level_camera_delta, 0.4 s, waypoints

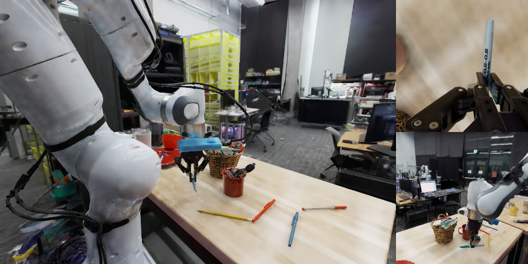R -22 342 653, 0 100 1, -98 0 -20, 10. Camera 409, 0 24 97, 100 0 0

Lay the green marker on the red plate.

R412480633498510500490
